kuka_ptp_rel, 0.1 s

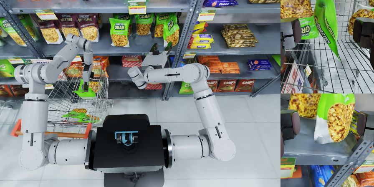R joints 22 106 132 71 -130 82 102, 778 -259 91, 90 -41 -13, -35 -86 37, 101. L joints 155 -92 -100 -42 25 -76 -98, 586 361 -154, 2 27 -96, -99 12 1, 96. Camera -146 -30 928, 51 -3 -86, -4 -100 1

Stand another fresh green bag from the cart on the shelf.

R: PTP_REL {A1 -2.34, A2 1.32, A3 0.41, A4 -5.95, A5 1.01, A6 0.93, A7 -0.82}
L: PTP_REL {A1 2.07, A2 0.18, A3 0.52, A4 2.31, A5 -0.31, A6 -0.97, A7 0.02}
L: GRIP(95.8)
